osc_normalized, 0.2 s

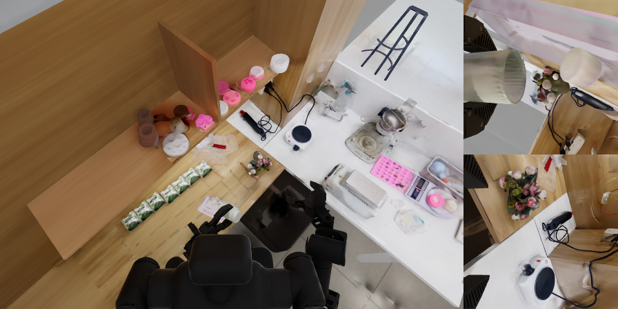R 383 -339 154, 80 23 -56, 28 -96 1, 108. L 288 -39 83, 66 -74 -9, 40 24 89, 59. Camera 64 -39 1214, 41 0 -91, -2 -100 -1

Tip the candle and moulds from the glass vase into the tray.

[0.000, 0.000, 0.000, 0.000, 0.000, 0.000, -1.00, 0.010, -0.001, 0.011, -0.077, 0.093, 0.009, 0.67]
